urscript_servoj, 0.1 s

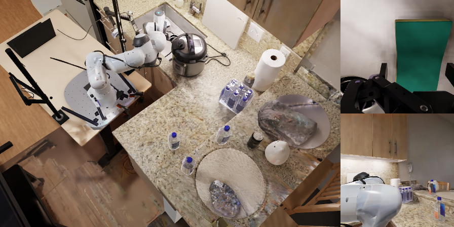R joints 57 82 60 -81 -75 127 18, 709 150 17, 10 10 -99, -43 90 4, 88. Camera -447 -997 1784, 35 31 -89, 67 -74 0
servoj([0.9983, 1.4247, 1.0392, -1.4068, -1.3032, 2.2079, 0.3121])
rq_move(0)

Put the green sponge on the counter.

servoj([1.0093, 1.4508, 1.0310, -1.3760, -1.2963, 2.2495, 0.2755])
